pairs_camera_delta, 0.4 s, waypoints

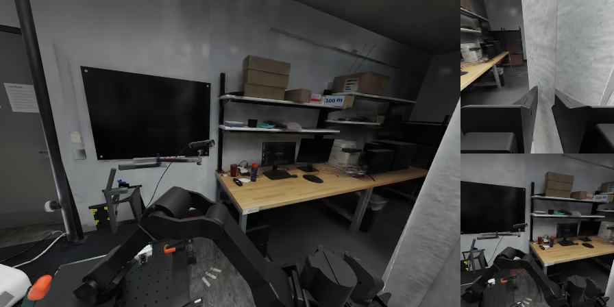R 317 290 310, 96 8 27, 23 30 -92, 13. Camera 504, 7 -96 -27

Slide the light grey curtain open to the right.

position x=+0 y=+1 z=-3 rotation rx=+0.1 ry=+0.1 rz=+0.0 grip=-3
